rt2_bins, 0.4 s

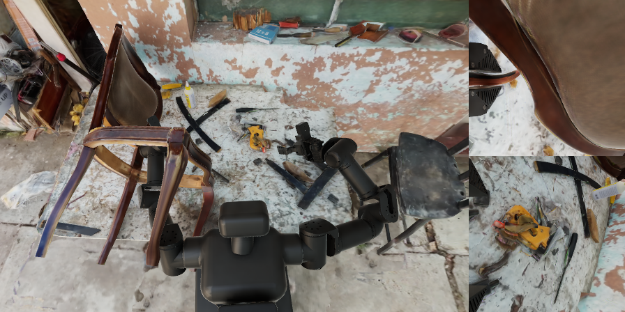R 539 -251 171, 59 39 -71, 50 -86 -6, 108. L 713 450 37, 50 45 -74, 59 -80 -9, 18. Camera -137 16 1294, 48 -1 -88, -4 -100 -2

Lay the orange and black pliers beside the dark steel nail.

0 128 128 128 128 128 128 0 105 67 146 120 128 109 255
